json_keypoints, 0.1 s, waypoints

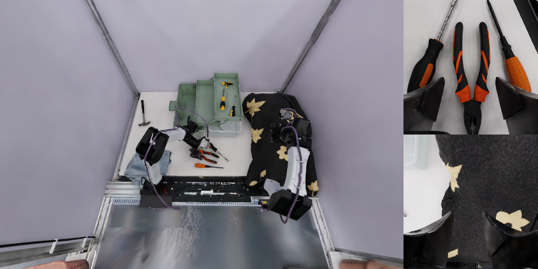R 252 -355 209, 70 7 -71, 8 -100 -1, 49. L 225 37 32, -31 -73 -61, -93 37 3, 82. Camera -177 29 982, 49 2 -87, 1 -100 -2
{"right": {"points": [168.1, -362.5, 294.4, 249.2, -320.3, 209.3, 255.0, -388.7, 208.6]}, "left": {"points": [262.6, 124.4, 105.4, 177.8, 55.8, 33.8, 272.6, 17.7, 31.1]}}

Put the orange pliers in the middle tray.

{"right": {"points": [168.8, -362.0, 294.1, 249.9, -319.9, 208.9, 255.6, -389.3, 208.4]}, "left": {"points": [260.4, 126.9, 89.5, 176.5, 57.9, 17.1, 271.9, 19.5, 16.3]}}
